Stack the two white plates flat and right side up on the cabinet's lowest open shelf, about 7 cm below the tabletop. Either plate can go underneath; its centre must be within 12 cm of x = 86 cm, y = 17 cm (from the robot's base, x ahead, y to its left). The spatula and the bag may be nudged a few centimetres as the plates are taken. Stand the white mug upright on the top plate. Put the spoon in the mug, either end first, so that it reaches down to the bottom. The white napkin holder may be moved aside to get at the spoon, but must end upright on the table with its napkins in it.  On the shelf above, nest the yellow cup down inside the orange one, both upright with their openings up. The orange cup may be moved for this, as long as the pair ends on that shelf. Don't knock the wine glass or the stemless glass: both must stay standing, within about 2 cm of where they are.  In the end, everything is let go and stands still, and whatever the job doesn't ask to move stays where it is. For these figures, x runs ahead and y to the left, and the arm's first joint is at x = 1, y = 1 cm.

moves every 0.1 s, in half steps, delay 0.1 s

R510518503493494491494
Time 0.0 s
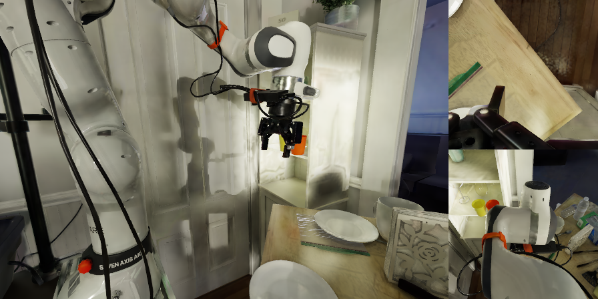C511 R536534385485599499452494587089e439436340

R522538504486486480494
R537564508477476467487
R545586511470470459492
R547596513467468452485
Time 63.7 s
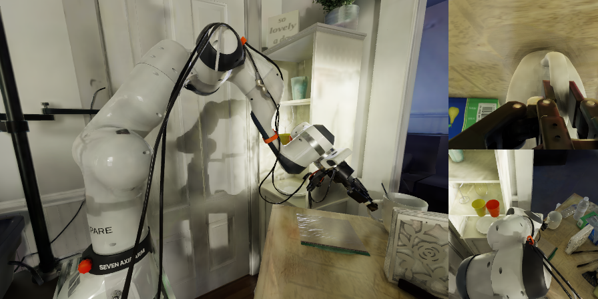C511 R618578386556571458560500580016e490467382

R360456581498480498490
R338456587498478496490
R328458582498478496490
R327460576498478496490
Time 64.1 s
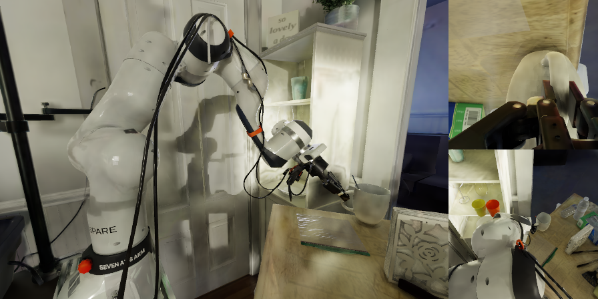C511 R599576403560572465549501587016e479459383

R332458568498478496490
R336456564499480494490
R340456565499480494490
R342456567499480492490
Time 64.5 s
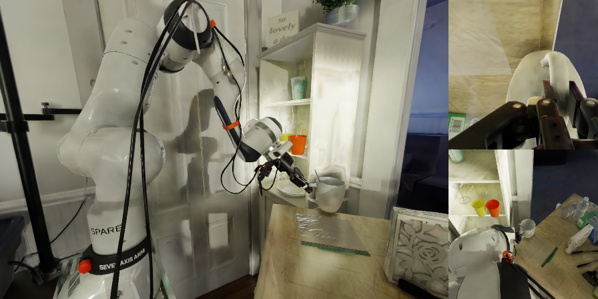C511 R578576417563573473538501592016e469452382

R351460578499476492490
R360462587499474490490
R384470604499470490490
R406478618501466490490
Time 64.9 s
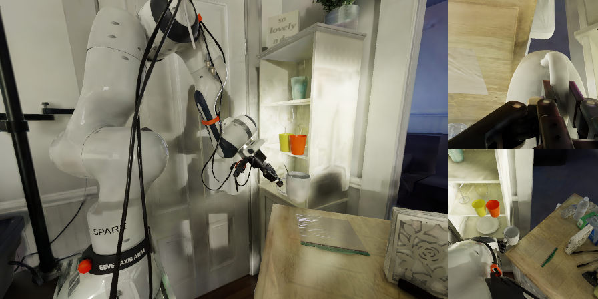C511 R552575435566573484522501598016e460447379

R441490634501462488490
R469500650501460488490
R510514662503460488490
R540526671503460490490
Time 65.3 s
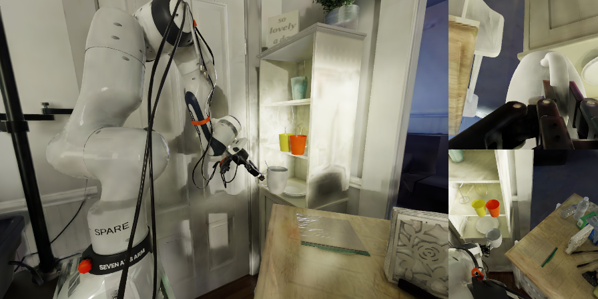C511 R541576452568573497504501600016e457448382

R583534656501468490490
R615536639499476492490
R642532616499486492490
R656530600499492494490
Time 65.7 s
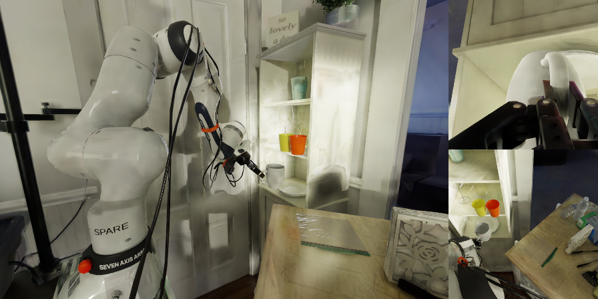C511 R551582474569572508488500599016e463460395

R655528589501496494490
R649526587501496494490
R615532573503496494490
R584540560503496494490
